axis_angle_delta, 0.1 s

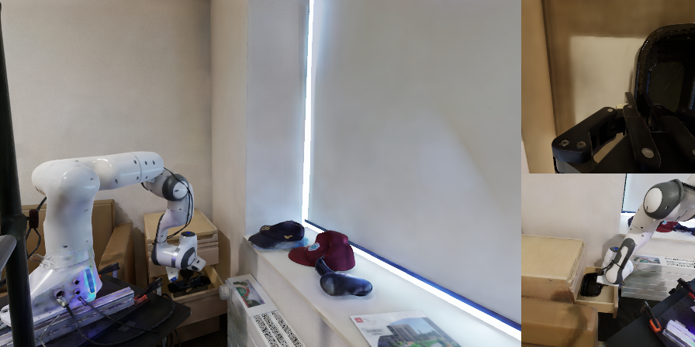R 562 95 -256, 13 17 -98, 57 79 21, 10. Camera -377 -814 531, 88 45 -13, 46 -89 1

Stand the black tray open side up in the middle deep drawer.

position: 1.8 1.5 -4.4; rotation: 0.82 -0.57 -0.07 7.4; gripper: 0.0
